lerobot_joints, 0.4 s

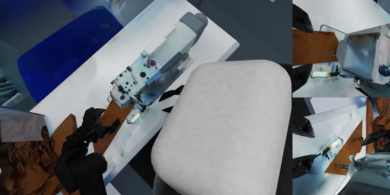R joints 47 -35 5 -128 2 9 35, 206 -97 57, 39 72 -57, 88 -47 0, 39. L joints 5 31 -16 -125 -22 43 -71, 339 101 80, 13 -62 -77, -98 -21 1, 71. Camera 161 56 872, 15 -15 -98, -71 -70 0
{"right_j1.pos": 47.2, "right_j2.pos": -35.2, "right_j3.pos": 5.1, "right_j4.pos": -128.4, "right_j5.pos": 1.9, "right_j6.pos": 8.6, "right_j7.pos": 35.1, "right_grip.pos": 43, "left_j1.pos": 5.4, "left_j2.pos": 31.4, "left_j3.pos": -16.5, "left_j4.pos": -125.5, "left_j5.pos": -22.3, "left_j6.pos": 43.2, "left_j7.pos": -71.5, "left_grip.pos": 76}

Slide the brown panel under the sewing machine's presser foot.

{"right_j1.pos": 47.2, "right_j2.pos": -35.2, "right_j3.pos": 5.1, "right_j4.pos": -128.4, "right_j5.pos": 1.9, "right_j6.pos": 8.6, "right_j7.pos": 35.1, "right_grip.pos": 44, "left_j1.pos": 7.4, "left_j2.pos": 33.8, "left_j3.pos": -12.1, "left_j4.pos": -130.1, "left_j5.pos": -21.0, "left_j6.pos": 44.6, "left_j7.pos": -74.0, "left_grip.pos": 76}
